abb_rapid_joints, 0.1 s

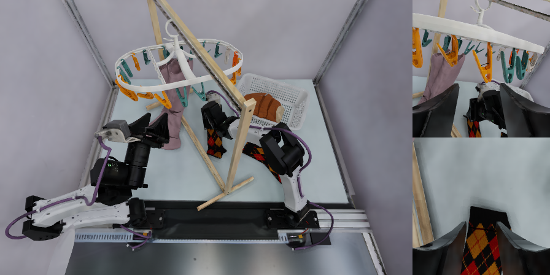R joints 41 120 83 -3 21 18, 440 16 81, 78 21 -59, 25 -97 -1, 40. L joints -73 36 46 28 -59 12, 192 175 451, 94 -15 32, -26 -90 34, 55. Camera -185 19 967, 51 2 -86, 1 -100 -2
T_ROB_R: MoveAbsJ [41.0,120.1,82.6,-2.8,20.6,17.8], vmax, fine, tool0;
T_ROB_R: g_MoveTo 40.4;
T_ROB_L: MoveAbsJ [-73.3,36.4,45.7,27.7,-58.8,11.5], vmax, fine, tool0;
T_ROB_L: g_MoveTo 55.4;

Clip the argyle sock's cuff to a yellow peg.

T_ROB_R: MoveAbsJ [42.7,124.0,80.5,-0.5,27.9,24.2], vmax, fine, tool0;
T_ROB_R: g_MoveTo 39.5;
T_ROB_L: g_MoveTo 55.0;
